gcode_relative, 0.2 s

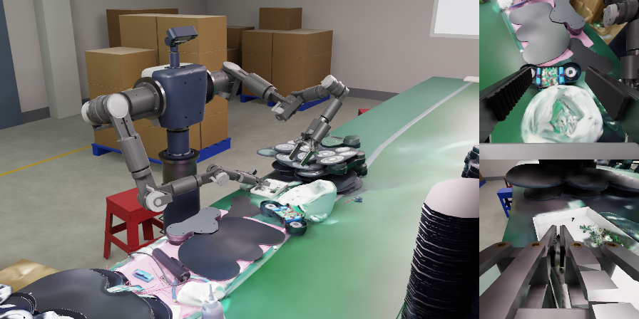R 314 262 16, 30 86 -42, 94 -33 0, 5. L 555 76 233, -30 -56 -77, -88 47 1, 73. Camera 1333 -1481 873, -53 78 -34, 83 56 0

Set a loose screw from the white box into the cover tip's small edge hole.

T1 G91 G1 X0.0 Y0.0 Z0.0 A0.0 B0.0 C0.0 S1.9
T2 G91 G1 X0.0 Y0.0 Z0.0 A0.0 B0.0 C0.0 S74.8
